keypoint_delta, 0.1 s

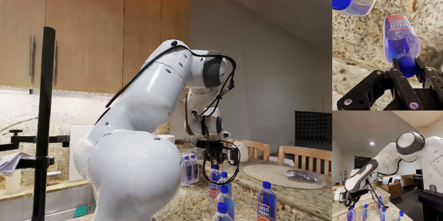R 282 280 933, 14 97 19, -81 0 59, 29. Camera 452, 0 -4 100, 100 -1 0

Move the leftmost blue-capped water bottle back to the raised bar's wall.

R498498497532500477467500524
